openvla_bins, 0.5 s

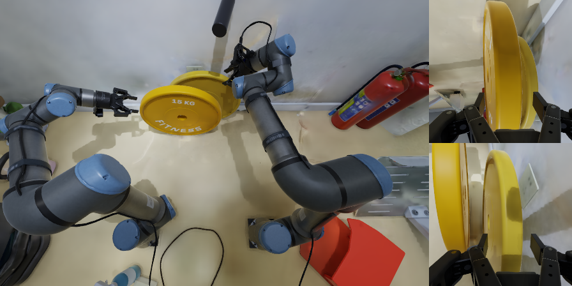R 53 -314 821, -65 6 76, 13 -97 19, 61. L -385 -187 845, 79 2 62, -21 -93 29, 68. Camera 1026, -1 -40 -92

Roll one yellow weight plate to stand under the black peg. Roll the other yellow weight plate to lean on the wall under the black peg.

116 128 147 128 128 128 175 150 129 141 128 128 128 199
